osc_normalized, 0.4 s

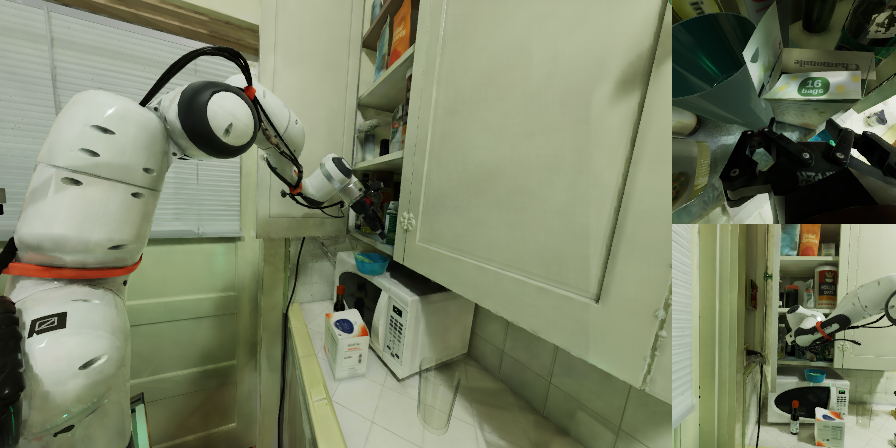R 717 -21 388, 38 -56 -74, -87 -49 -8, 88. Camera 54 -409 515, 71 69 -13, 70 -71 7

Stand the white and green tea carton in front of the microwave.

[-0.033, 0.077, 0.022, -0.073, -0.059, 0.011, -1.00]
